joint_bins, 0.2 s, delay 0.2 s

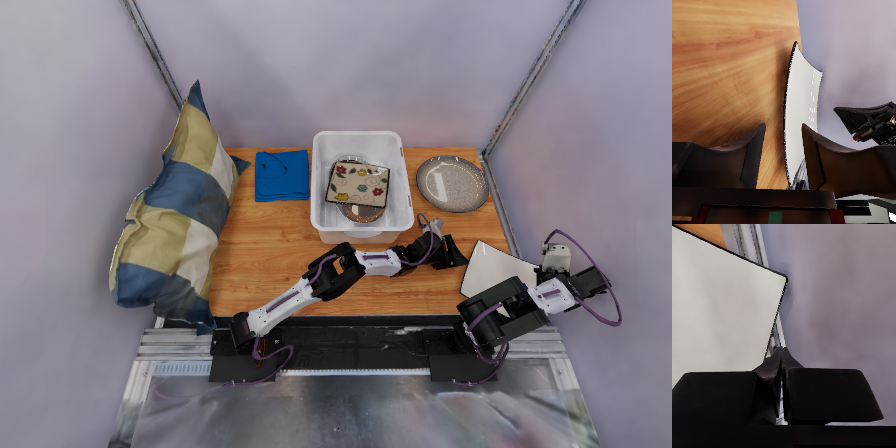R joints -70 67 36 -20 -23 -57, 134 -571 83, 55 -40 -73, -19 -91 36, 2. L joints -66 154 114 20 7 -68, 245 -356 32, 28 -90 -34, -21 -40 89, 44. Camera -168 54 963, 51 -1 -86, 0 -100 1

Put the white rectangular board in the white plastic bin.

126 132 126 134 128 130 0 128 130 129 128 129 127 129
